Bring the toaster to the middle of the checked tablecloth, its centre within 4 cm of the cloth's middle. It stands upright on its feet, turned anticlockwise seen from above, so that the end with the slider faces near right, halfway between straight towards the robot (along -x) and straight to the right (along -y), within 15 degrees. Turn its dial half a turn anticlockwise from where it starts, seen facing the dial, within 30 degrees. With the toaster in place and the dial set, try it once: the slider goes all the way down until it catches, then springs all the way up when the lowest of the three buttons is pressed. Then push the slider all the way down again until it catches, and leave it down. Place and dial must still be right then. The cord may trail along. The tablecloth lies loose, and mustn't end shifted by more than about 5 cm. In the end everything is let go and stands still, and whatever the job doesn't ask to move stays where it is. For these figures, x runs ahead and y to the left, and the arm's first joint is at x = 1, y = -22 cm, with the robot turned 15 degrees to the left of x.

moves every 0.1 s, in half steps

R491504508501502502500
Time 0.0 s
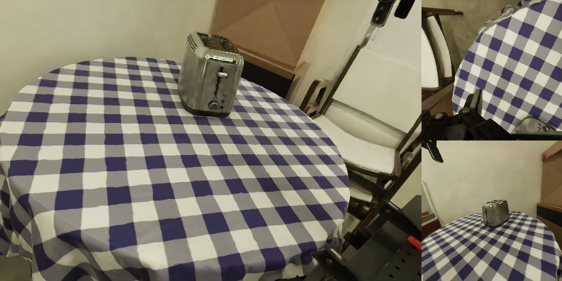C534 R589506384519597513425523438088e620402271

R483510518502504503500
R463520539506506508491
R445528558508510512491
R441528560508510512493
R434532567508512512492
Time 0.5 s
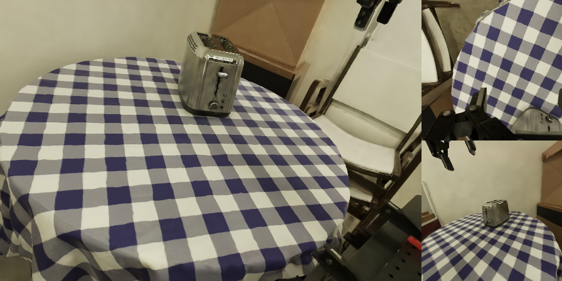C534 R583510390515598516422522441078e617402276

R430534572507514514492
R424534577507514514494
R438526562505512511500
R438528565507512510492
R434528567509512513492
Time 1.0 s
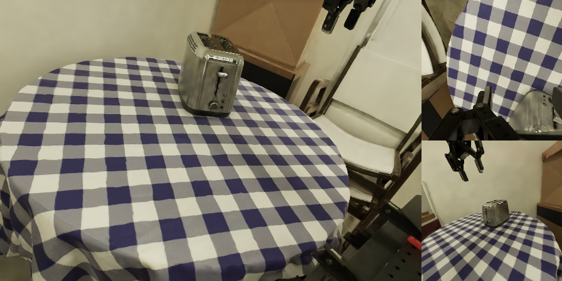C534 R574515400510598520417519447065e611402288

R427532575510512515494
R441526560506510513500
R440528561506512513493
R436528566506512513493
R427530575507514514495
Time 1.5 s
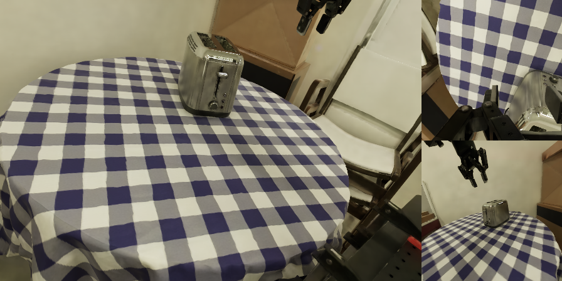C534 R564520410504597524413515453055e605405298

R440526561505510511500
R438530565508510512500
R434530567508510512500
R427532575509512513500
R440526561506510513500
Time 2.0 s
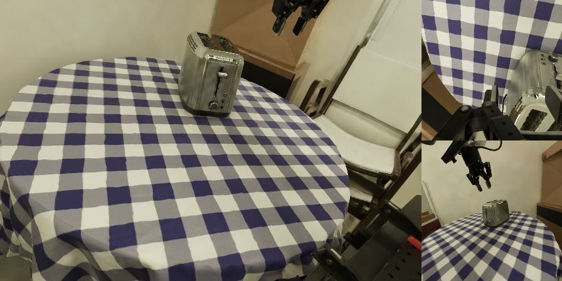C534 R554526420500596528410512458055e599409308

R438528565506510513492
R435530569506512513492
R428532576509512513495
R440526561507510510500
R436530563507510510500
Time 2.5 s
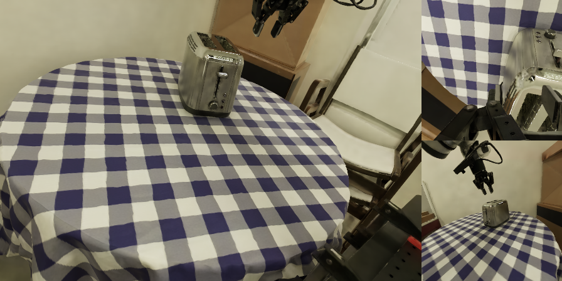C534 R545531430496595532407508464048e593415317

R435530569506510513500
R430530575507510514500
R442526565508510512500
R444526561507508510500
R449524553506508508500
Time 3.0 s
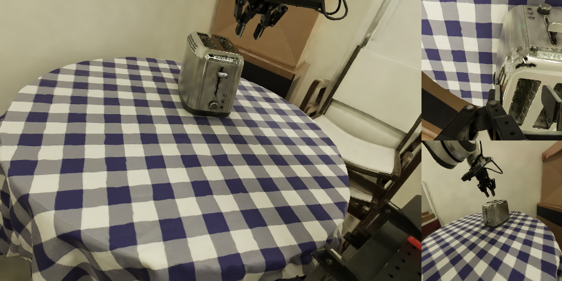C534 R536536439493593535405505468048e588422325

R454518550506508508500
R459516546506506508500
R464512540504506507500
R469510537504506507500
R475506528503504505500
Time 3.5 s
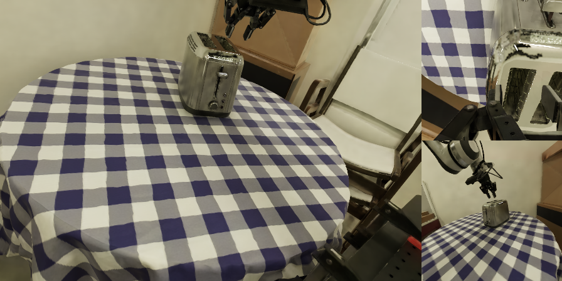C534 R531539445491592537404503471048e585427329

R478504524503504505500
R479504523503504505500
R479504523503504505500
R478506524503504505500
R480506520503504505500
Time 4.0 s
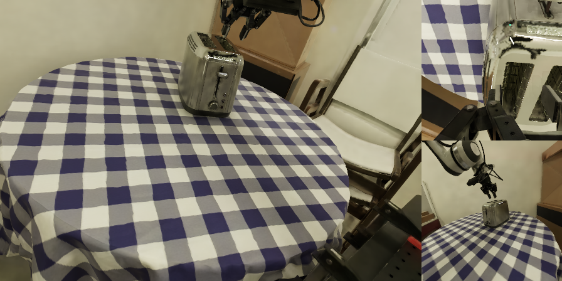C534 R529540447490592538404502472048e583429331

R483504518502504503500
R487502513
R491498511
R492498510
R494498509
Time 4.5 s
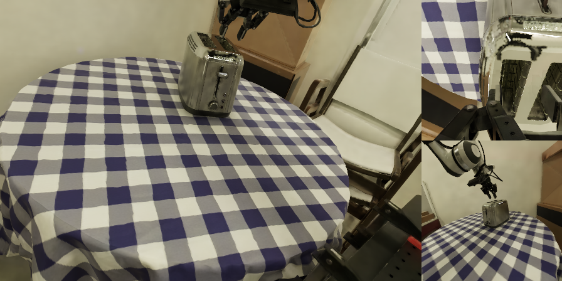C534 R527541448490592539404501472048e583430332

R496498508
R496500505
hold
hold
hold
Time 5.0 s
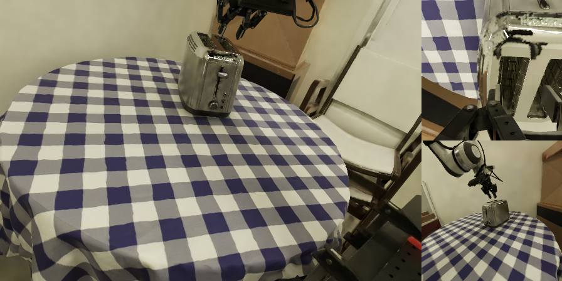C534 R527541449490591539404501473048e581431332

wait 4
R493506504501502502500
R487512509501504502500
R472528519498508501500
R458542528500512500500
R459550532500512500500
R467556534499510498500
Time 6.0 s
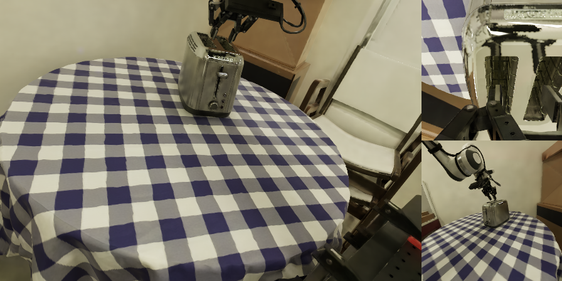C534 R521546452490591540402499478048e578436334

R480554532498506497500
R492550532
R499542527
R500536522
R501524516
